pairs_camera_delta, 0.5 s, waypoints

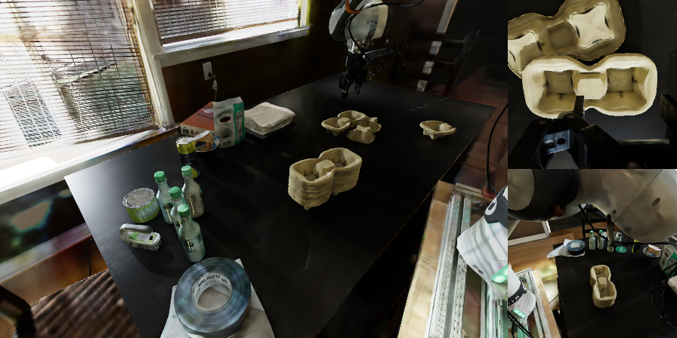R 394 -301 1023, 5 81 58, -80 37 -46, 74. Camera 540, -4 -81 -58

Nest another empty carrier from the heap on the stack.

position x=+11 y=+11 z=+61 rotation rx=-0.1 ry=-1.6 rz=-0.7 grip=-1
